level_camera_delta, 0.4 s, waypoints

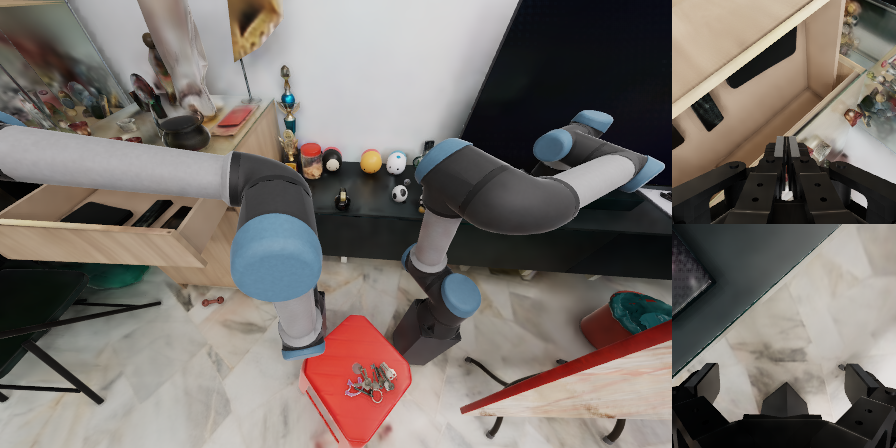R 694 522 609, 1 100 2, 70 1 -72, 85. L -631 258 308, -34 57 75, -72 -67 19, 2. Camera 1277, 1 73 68, 100 -1 0

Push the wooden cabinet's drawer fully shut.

R500500500 L539610492479525530500
